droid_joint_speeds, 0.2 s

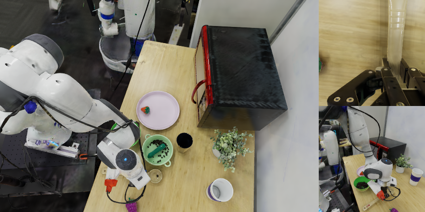R joints -18 20 -10 -143 17 162 -36, 393 -234 24, -1 2 -100, 16 99 2, 20. Camera 491 -404 1056, 4 46 -89, 100 -7 1

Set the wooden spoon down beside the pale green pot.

[0.06, 0.00, -0.05, 0.00, -0.04, 0.00, 0.04, 1.00]
